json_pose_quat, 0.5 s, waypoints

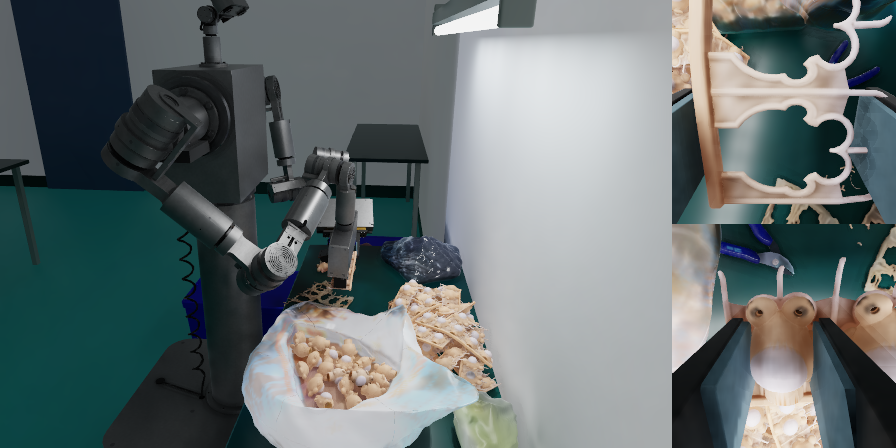R 317 -130 179, -6 23 -97, 6 97 23, 23. L 314 13 184, 8 -68 -73, -99 -14 2, 56. Camera 418 -1214 715, -10 93 -34, 99 10 0
{"right": {"position": [0.317, -0.130, 0.179], "rotation": [0.035, -0.025, -0.992, -0.116], "gripper": 0.023}, "left": {"position": [0.314, 0.013, 0.184], "rotation": [0.246, 0.704, -0.608, 0.272], "gripper": 0.056}}

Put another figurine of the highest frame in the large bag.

{"right": {"position": [0.319, -0.180, 0.224], "rotation": [0.037, -0.027, -0.993, -0.110], "gripper": 0.000}, "left": {"position": [0.313, 0.010, 0.187], "rotation": [0.248, 0.704, -0.608, 0.270], "gripper": 0.015}}
